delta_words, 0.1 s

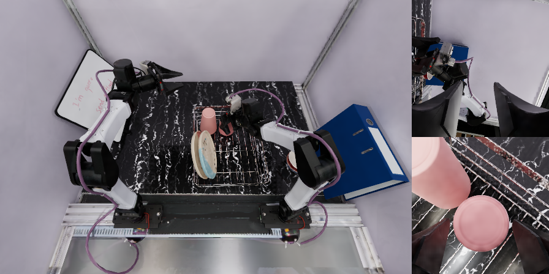R 97 751 529, -55 55 63, 76 1 65, 86. L -109 500 548, 85 12 52, 2 -98 19, 42. Camera 854, -1 86 51, 100 1 0

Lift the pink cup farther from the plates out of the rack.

R left 3 up 7 away 4 tipaway 1 tipleft 1 open 1 L right 0 tipaway 0 close 1
